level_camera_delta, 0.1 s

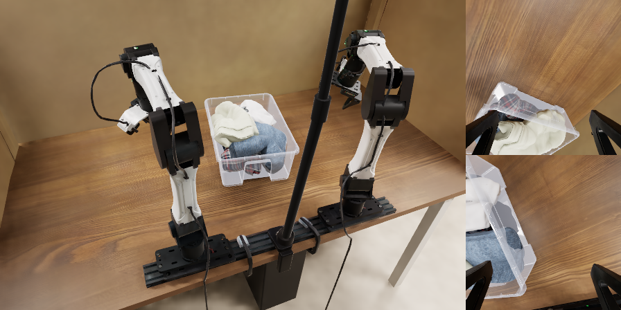R 335 614 1007, -26 94 23, 92 31 -24, 94. L -220 583 811, 0 97 23, -75 -16 65, 86. Camera 867, 0 65 76, 100 0 0

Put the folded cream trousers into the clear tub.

R500500500500500500501 L441496464498470503509
